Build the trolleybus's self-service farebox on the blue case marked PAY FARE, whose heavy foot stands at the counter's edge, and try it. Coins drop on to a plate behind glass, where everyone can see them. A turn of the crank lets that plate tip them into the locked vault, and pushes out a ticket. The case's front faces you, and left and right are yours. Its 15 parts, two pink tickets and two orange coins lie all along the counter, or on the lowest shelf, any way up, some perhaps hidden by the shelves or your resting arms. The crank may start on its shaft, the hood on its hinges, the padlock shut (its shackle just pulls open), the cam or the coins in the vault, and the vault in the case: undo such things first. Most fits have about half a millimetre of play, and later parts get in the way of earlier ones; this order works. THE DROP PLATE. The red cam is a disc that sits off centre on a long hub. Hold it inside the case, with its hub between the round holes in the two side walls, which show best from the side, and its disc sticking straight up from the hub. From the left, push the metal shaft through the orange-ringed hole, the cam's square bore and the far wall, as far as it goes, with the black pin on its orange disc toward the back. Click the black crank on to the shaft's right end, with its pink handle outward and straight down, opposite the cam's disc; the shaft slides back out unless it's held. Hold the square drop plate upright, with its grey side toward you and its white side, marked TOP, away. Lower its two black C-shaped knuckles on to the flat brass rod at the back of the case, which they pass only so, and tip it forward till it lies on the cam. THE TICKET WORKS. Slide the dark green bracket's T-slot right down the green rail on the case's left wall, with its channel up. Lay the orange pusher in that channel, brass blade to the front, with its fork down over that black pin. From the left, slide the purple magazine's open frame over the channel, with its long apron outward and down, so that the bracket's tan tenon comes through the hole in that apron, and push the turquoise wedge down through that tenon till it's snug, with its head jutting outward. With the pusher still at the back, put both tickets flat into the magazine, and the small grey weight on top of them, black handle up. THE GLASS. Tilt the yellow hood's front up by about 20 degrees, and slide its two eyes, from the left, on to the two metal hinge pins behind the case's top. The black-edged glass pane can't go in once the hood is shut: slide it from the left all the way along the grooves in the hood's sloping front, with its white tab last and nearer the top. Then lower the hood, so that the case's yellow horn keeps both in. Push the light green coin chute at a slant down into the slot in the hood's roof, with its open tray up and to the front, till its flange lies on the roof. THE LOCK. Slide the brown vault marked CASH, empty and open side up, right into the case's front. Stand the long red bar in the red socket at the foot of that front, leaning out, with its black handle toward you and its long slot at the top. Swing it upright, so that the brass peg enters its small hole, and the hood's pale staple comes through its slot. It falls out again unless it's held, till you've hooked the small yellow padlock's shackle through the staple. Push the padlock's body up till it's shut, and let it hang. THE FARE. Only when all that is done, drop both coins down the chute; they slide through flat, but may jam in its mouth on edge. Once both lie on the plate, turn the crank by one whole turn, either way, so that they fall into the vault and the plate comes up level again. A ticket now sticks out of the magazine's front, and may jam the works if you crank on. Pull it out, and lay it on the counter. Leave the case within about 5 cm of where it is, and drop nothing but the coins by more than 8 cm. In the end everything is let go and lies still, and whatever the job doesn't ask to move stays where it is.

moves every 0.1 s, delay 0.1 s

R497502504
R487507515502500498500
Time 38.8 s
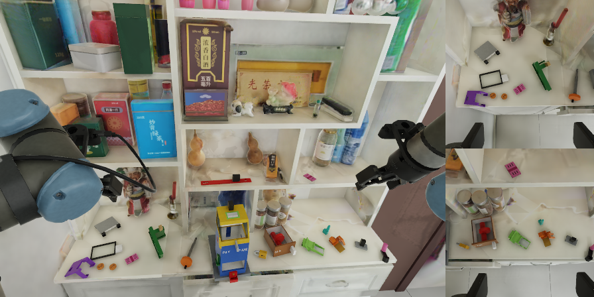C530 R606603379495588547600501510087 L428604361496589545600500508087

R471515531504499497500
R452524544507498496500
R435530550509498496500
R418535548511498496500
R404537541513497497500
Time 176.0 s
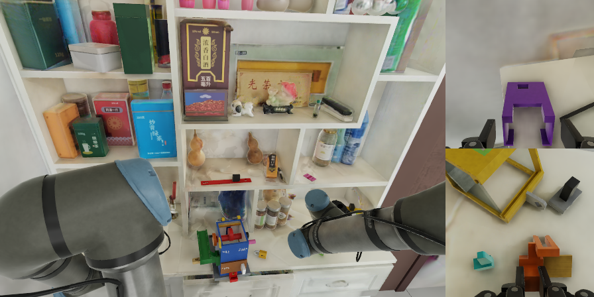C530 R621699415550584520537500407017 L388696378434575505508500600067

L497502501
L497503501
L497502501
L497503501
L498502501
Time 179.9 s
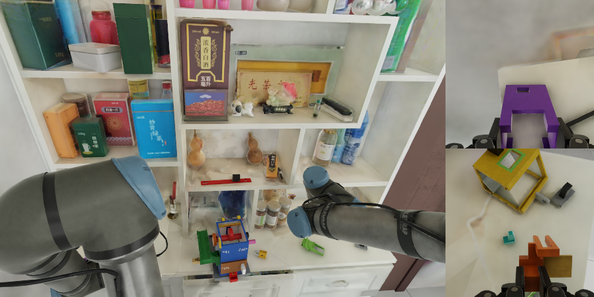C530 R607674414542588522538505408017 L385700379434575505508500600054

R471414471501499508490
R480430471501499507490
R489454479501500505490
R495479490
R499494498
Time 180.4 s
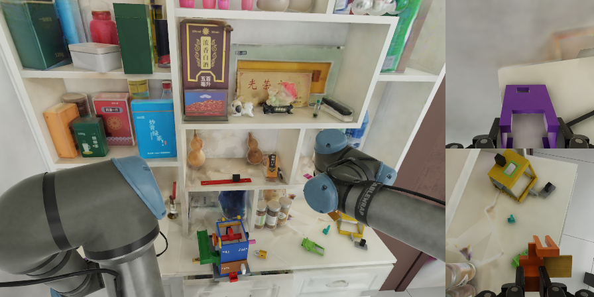C530 R596643403532592523538510408017 L385700379434575505508500600054

hold
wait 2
R486498505500500501490
R447497515500501506490
R392497524498502512490
R342499524496504517490
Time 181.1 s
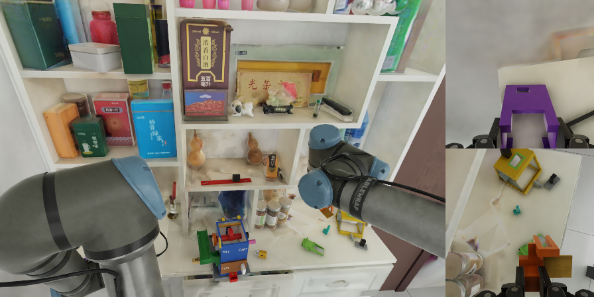C530 R585641406528593523537511408017 L385700379434575505508500600054

R386501513496503512490
R373504501494503512490
R354509487492503513490
R369507488493503511490
R387511476492503508490
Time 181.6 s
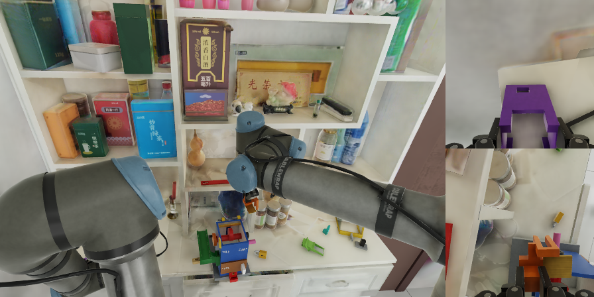C530 R520643407508599513530510405017 L385700379434575505508500600054

R401510471492503506490
R397510468492503507490
R455506484496501503490
R489502496
hold
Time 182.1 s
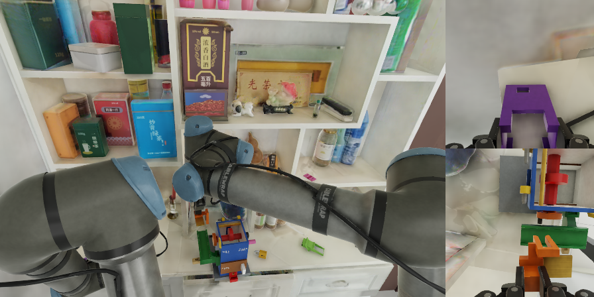C530 R485646396500600503526503403017 L385700379434575505508500600054

hold
hold
R501515500499502499490
R504542499498506498490
R506553498497507497490
R505536498498505498490
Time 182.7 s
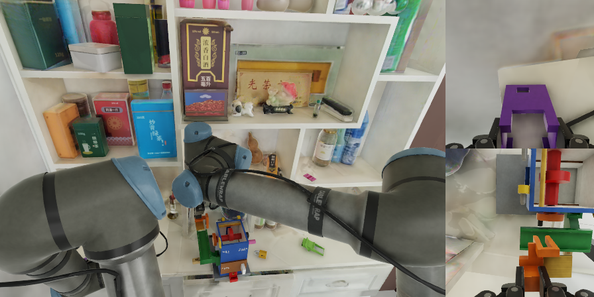C530 R486654396501600501522501402017 L385700379434575505508500600054

R502511499
hold
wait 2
R503500501
R505499501
R506499502
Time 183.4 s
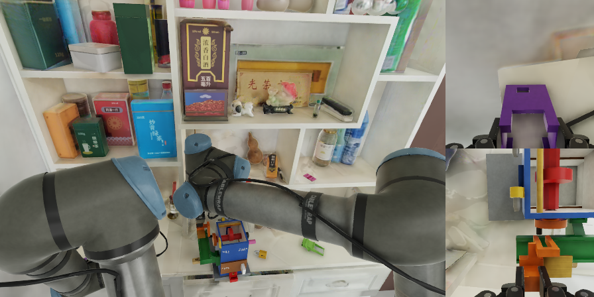C530 R487660396503600500519500402017 L385700379434575505508500600054

R503500501
R502503501
R500504500
R501504500
R500503500
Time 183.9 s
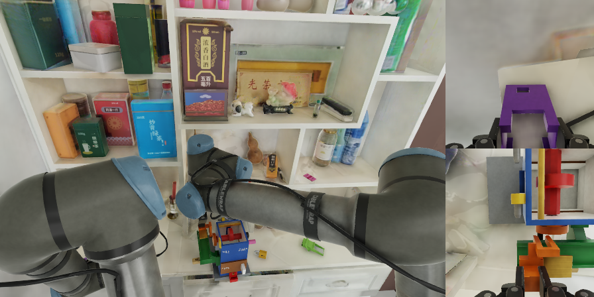C530 R488661397502600500519500402017 L385700379434575505508500600054

R501504499
R500504500
R500504500
R500503500
R500504500
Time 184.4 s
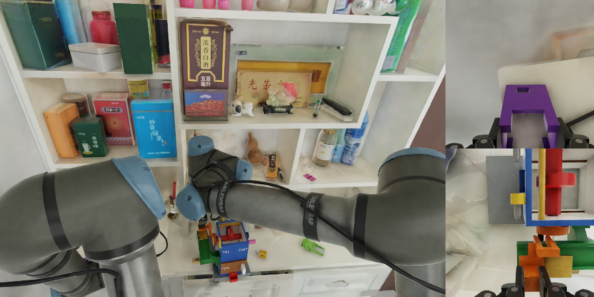C530 R488662397502600500519500402017 L385700379434575505508500600054

R500504500
R500504500
R500504500
R501505500
R500504500
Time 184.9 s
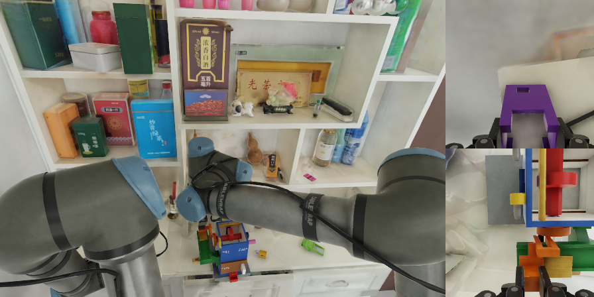C530 R488663397502600500519500402017 L385700379434575505508500600054

R501504500
R500503500
R500503500
R500502500
hold
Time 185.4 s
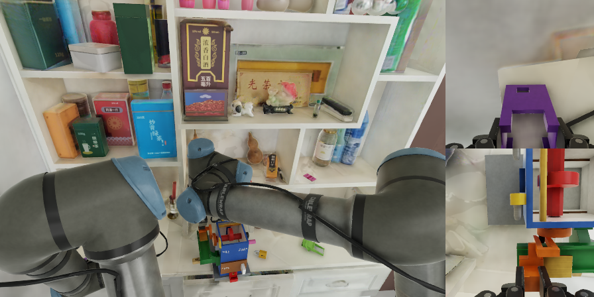C530 R488664397502600500519500402017 L385700379434575505508500600054

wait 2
R500503500
R500504500
R500505500
R500504500
R500504500
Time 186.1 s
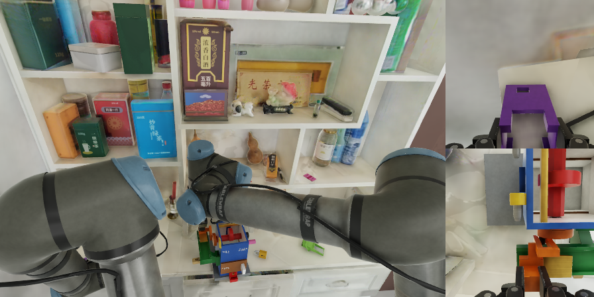C530 R489666397502600500519500402017 L385700379434575505508500600054

R500504500
R500503500
R500503500
R500502500501500500490
R500503500
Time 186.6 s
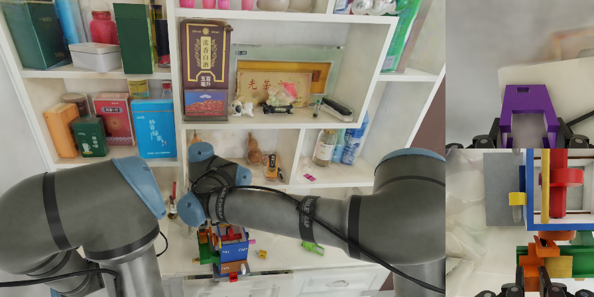C530 R489667397502600500519500402017 L385700379434575505508500600054

R500503500
R500501500
R500502500
R500502500
R499502500
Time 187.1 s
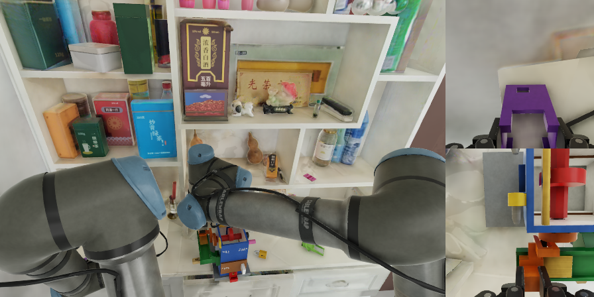C530 R489669397502600501519500402017 L385700379434575505508500600054

R500503500
R500503500
R500502500
hold
hold
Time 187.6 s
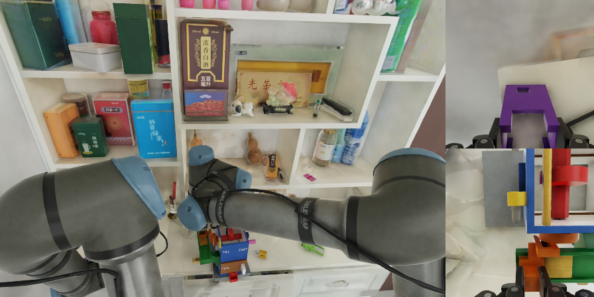C530 R489670397502600501519500402017 L385700379434575505508500600054

hold
hold
R500500500500500500514
R500500500500500500511
R500500500500500500511
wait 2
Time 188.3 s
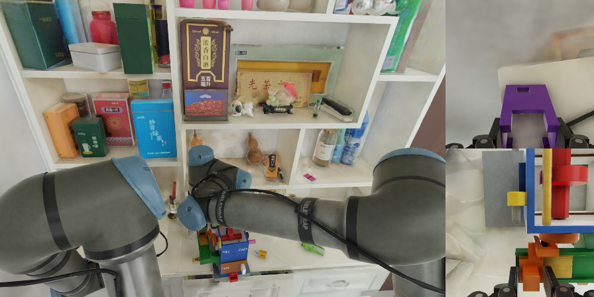C530 R489670397502600501519501402028 L385700379434575505508500600054

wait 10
R500481501503504507500
R501443501508511520500
R503426500510514526500
R503448499506509517500
R502483500502502505500
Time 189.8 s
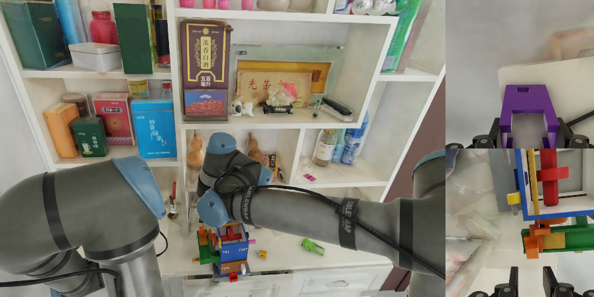C530 R489652397482598510506511401028 L385700379434575505508500600054

hold
hold
hold
R512501504500503501500
R543504514499509502500
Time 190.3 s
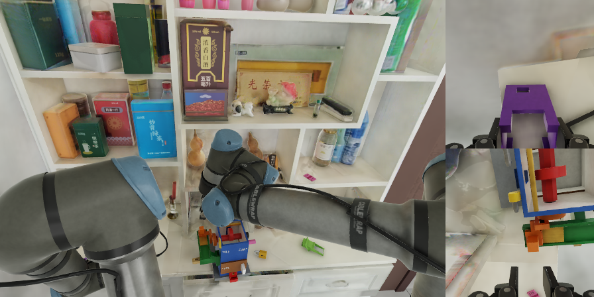C530 R489650397480597511505512401028 L385700379434575505508500600054

R586508522497518505500
R622512524497525507500
R642517514497530508500
R645520500497531508500
R631520486498529508500
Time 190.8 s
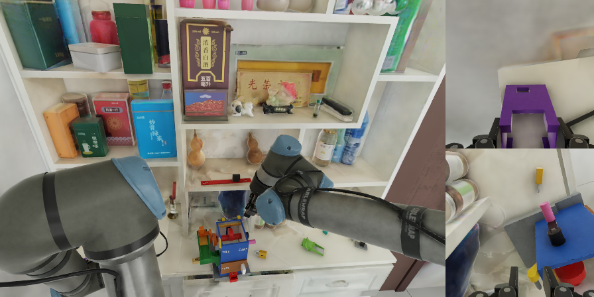C530 R535656405476596514472507404028 L385700379434575505508500600054

R604518480499524507500
R566512483500515504500
R529505491499507502500
R506501497
hold
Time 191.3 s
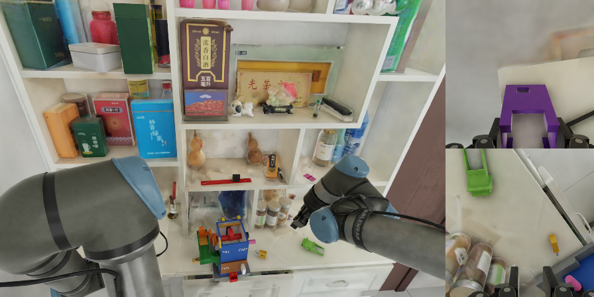C530 R570662400473594520446502416028 L385700379434575505508500600054

hold
hold
R509504508500502500500
R533516527500509501500
R569532549500518502500
R601547558500525502500
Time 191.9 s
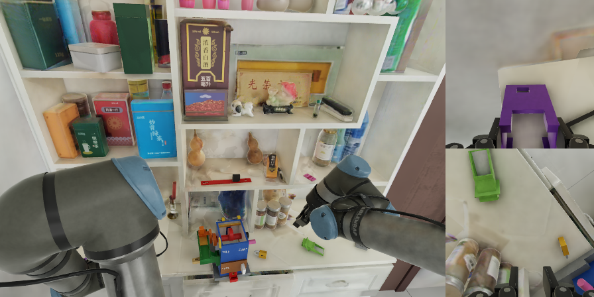C530 R577666406474594521441502420028 L385700379434575505508500600054

R618555552500527502500
R612553536500524502500
R581538520500516502500
R539518508500507501500
R510504502
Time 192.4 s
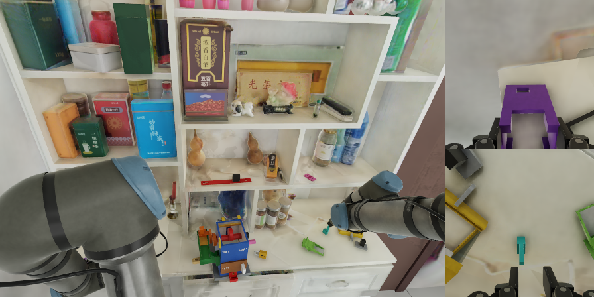C530 R620686425480594529417499444028 L385700379434575505508500600054

hold
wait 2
R499503501500500500495
R498506502500500500495
R498509503
R498509502
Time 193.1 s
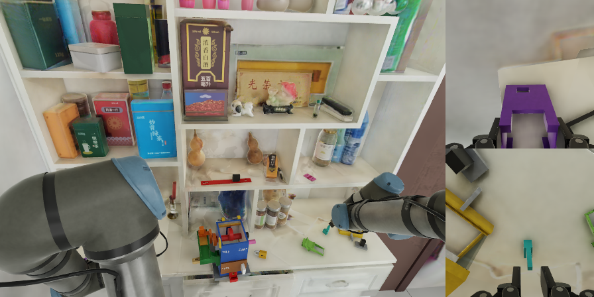C530 R621688425480593529417499445023 L385700379434575505508500600054

R498509502
R498508501
R499508501
R499507501
R500505501
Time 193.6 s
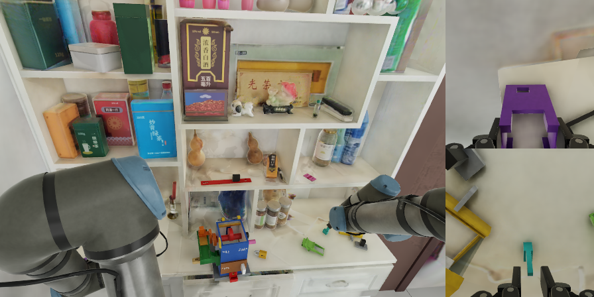C530 R620691426480593529417499445023 L385700379434575505508500600054

R499504501
R500504501
R500505501
R500504501
R500504501
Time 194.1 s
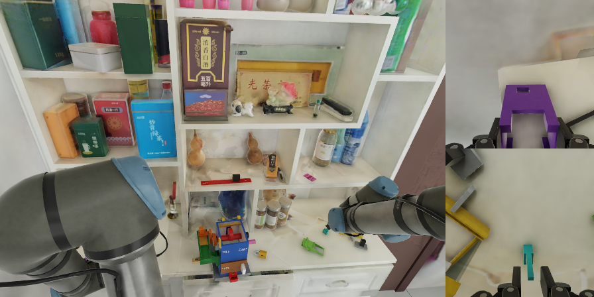C530 R620692427480593529417499445023 L385700379434575505508500600054

R499504500
R499504501
R499503500
R500504500
R500503501
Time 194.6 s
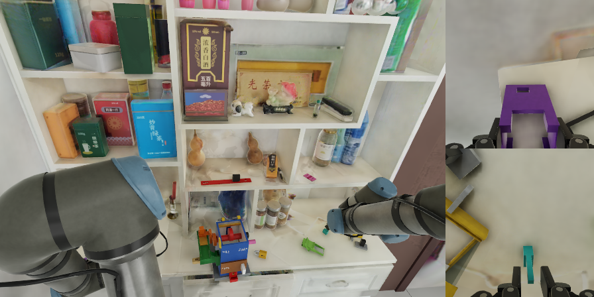C530 R620694427480593529417499445023 L385700379434575505508500600054

R500504501
R500504501
R500503501
R500503501
R500502501
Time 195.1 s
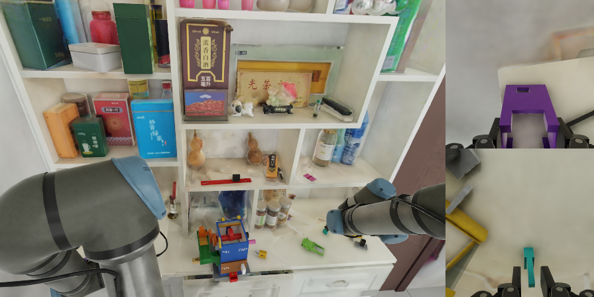C530 R620695428480593529417499445023 L385700379434575505508500600054

hold
hold
hold
hold
R500500500500500500476
R500500500500500500476
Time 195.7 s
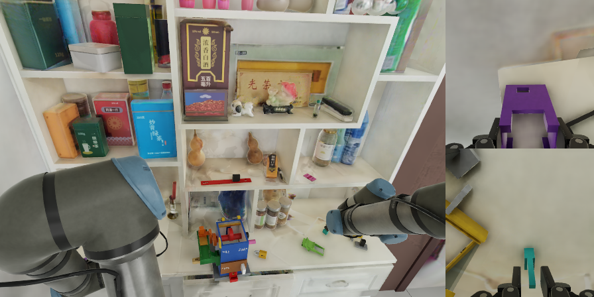C530 R620695428480593529417499445022 L385700379434575505508500600054

R500500500500500500477
R500500500500500500493
R500500500500500500493
R500500500500500500493
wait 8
L506494502500501499490
L523478508502503497490
L545458512504506494490
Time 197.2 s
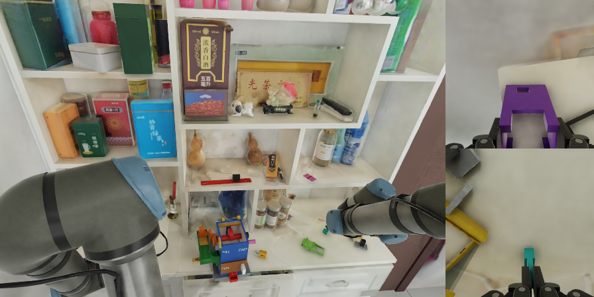C530 R620695428480593529417499445006 L386699379435576505508500600054

L560445510505508492490
L560447503504508491490
L544463498503506494490
L521482498501503497490
L505496499
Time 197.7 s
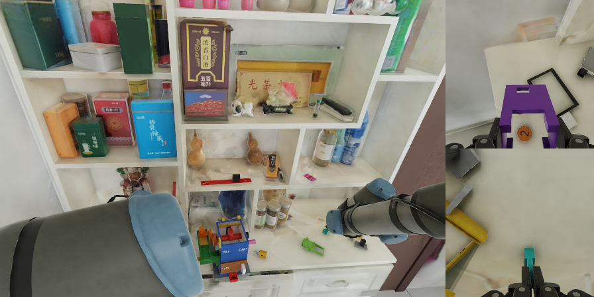C530 R620695428480593529417499445006 L408679382445582516518493598054

hold
hold
hold
L504501501501499498490
L516504504501499493490
L533508506502498486490
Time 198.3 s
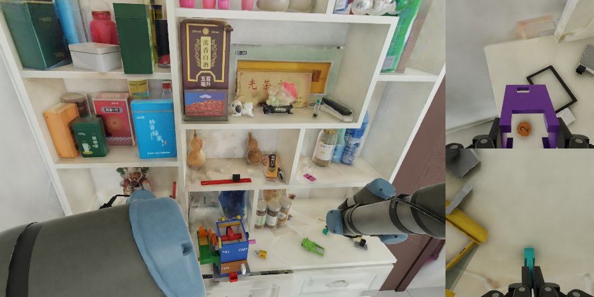C530 R620695428480593529417499445006 L410679382446583516518493598053

L551510506502498479490
L565509503501495473490
L577505499499493469490
L586498495497491466490
L590490489496489466490
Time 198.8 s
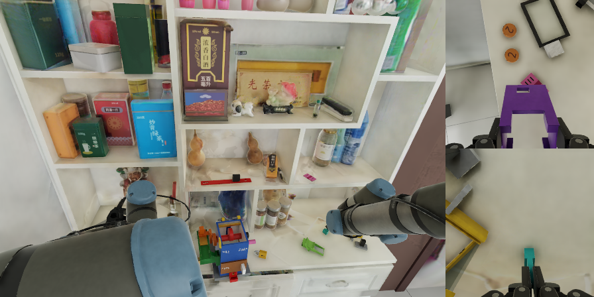C530 R620695428480593529417499445006 L436683383480597515507486599053

L587482486494488467490
L579477483493488471490
L568475484492489475490
L552477486493491481490
L533484492495494488490
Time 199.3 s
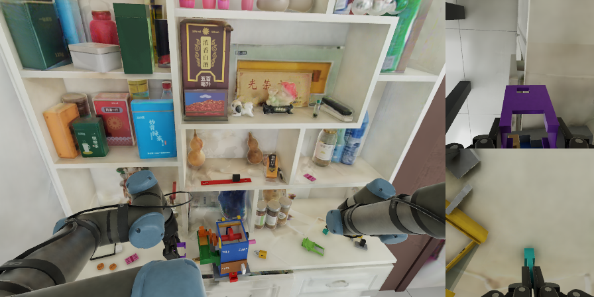C530 R620695428480593529417499445006 L472675377524597506484498599053

L514492496498497494490
L504498499
hold
hold
hold
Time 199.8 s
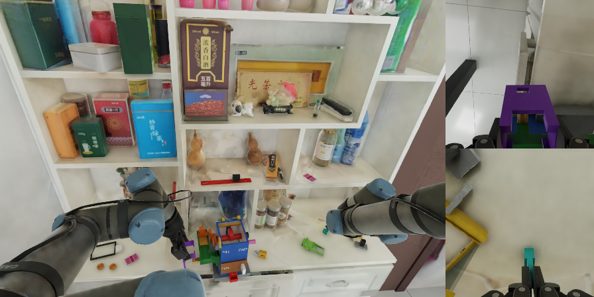C530 R620695428480593529417499445006 L478672376532595505480502598053

L501500500
L502500500500500501490
L505500500
L506500501
L506500501
L505500501
L504500502
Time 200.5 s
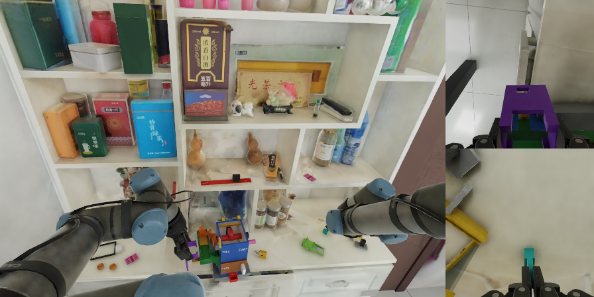C530 R620695428480593529417499445006 L480672376531595505480502598053

L505500502
L504500502
L504500501
L503500501
L503501501
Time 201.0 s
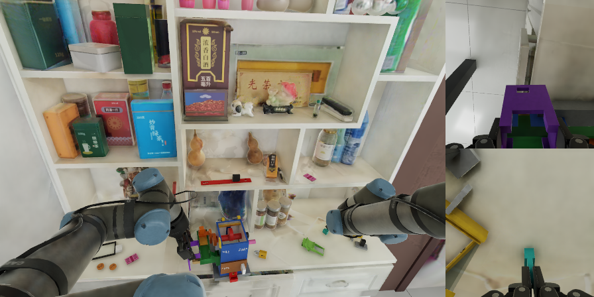C530 R620695428480593529417499445006 L482672376531595505480502598053

L503501501
L502501501
L502501501
L502500501
L503500501
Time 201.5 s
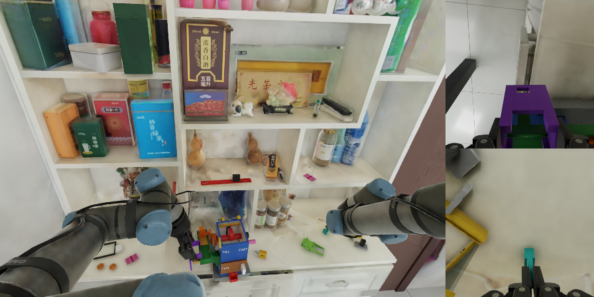C530 R620695428480593529417499445006 L483672377531595505480502598053

L503500501
L503500501
L503500501
L503500501
L503500501
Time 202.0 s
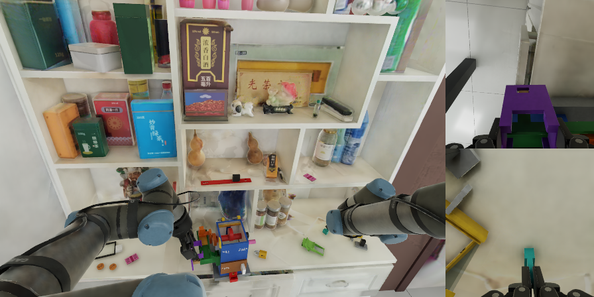C530 R620695428480593529417499445006 L484672377531595505480502598053

L502499501
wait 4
L503500501
L505500501
L506500502
L505500501
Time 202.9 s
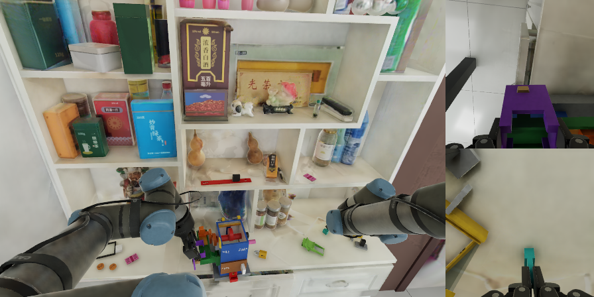C530 R620695428480593529417499445006 L486672377531595505480502598053

L504500501
L504500501
L503500501
L503500501
L503500501
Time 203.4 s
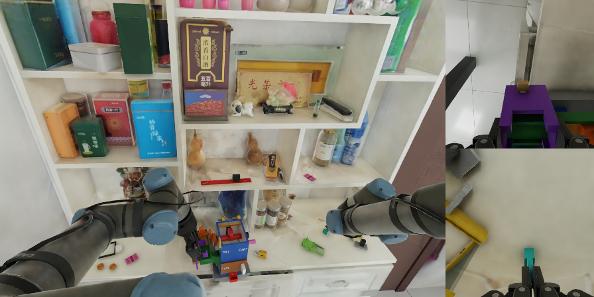C530 R620695428480593529417499445006 L488672378531595505480502598053

L503500501
L503500501
L503500501
L503500501
L503500501500499501490
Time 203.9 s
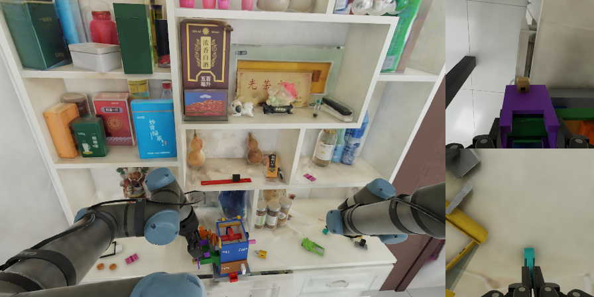C530 R620695428480593529417499445006 L489672378531595505480502598053

L502500501500499502490
L502500501500500503490
L502500501500501503490
L502500501500500503490
hold
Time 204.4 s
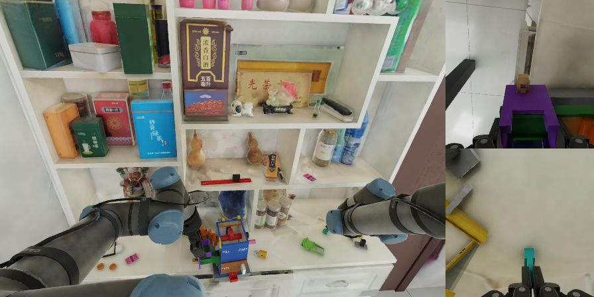C530 R620695428480593529417499445006 L490672378528596504480501598053

L501500500
hold
hold
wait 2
L501500500500500500514
L501500500500500500510
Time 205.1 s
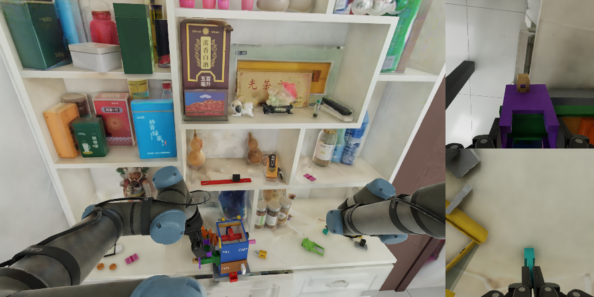C530 R620695428480593529417499445006 L491672378527596505480501598053

L501500500500500500510
L500501500500500500505
L499501500
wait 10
R490486491504498502493
R472461474512494507493
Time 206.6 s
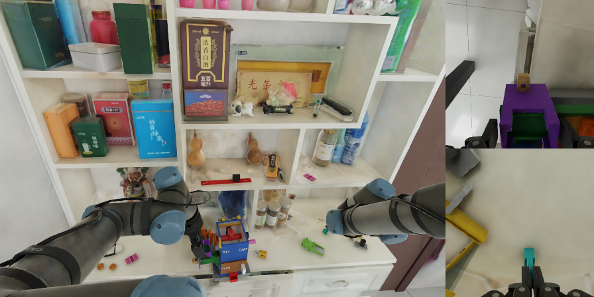C530 R619695427479593529417499445006 L491673378527596505480501598064

R464449466516492510493
R477466478511494507493
R493489493503498502493
hold
hold
